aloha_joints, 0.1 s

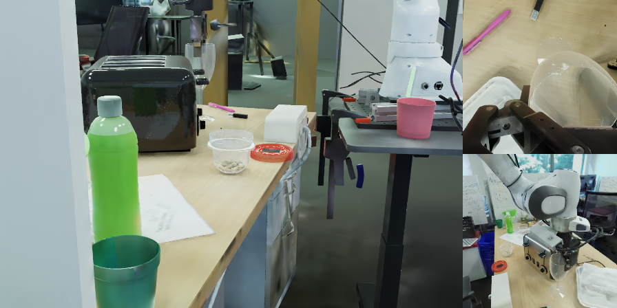R joints 3 16 -4 -127 2 142 -5, 550 -16 180, 0 0 -100, -1 100 0, 81. Camera 355 1415 344, 7 -95 -29, -100 -8 0
[0.048, 0.274, -0.077, -2.215, 0.039, 2.485, -0.089, 0.91]

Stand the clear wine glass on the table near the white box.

[0.048, 0.267, -0.078, -2.216, 0.038, 2.479, -0.088, 0.46]
